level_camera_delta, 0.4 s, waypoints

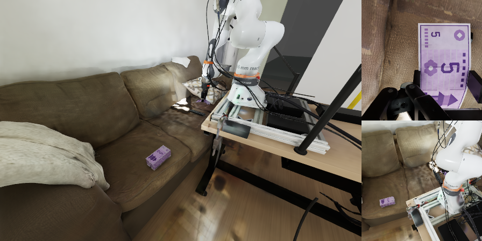R 217 490 1081, -4 100 -8, -43 -9 -90, 62. Camera 779, 0 56 83, 100 0 0

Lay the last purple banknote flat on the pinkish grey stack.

R397492365506457500460
